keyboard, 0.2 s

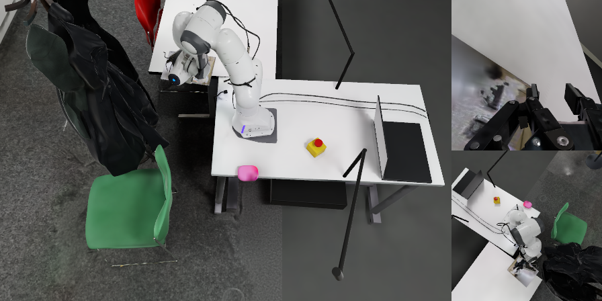R -140 1507 1374, 34 43 83, 78 -62 0, 40. Camera 1611, 0 89 46, 100 0 0

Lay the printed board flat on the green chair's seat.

> a3 f6 s23 i3 q4 l7 x1
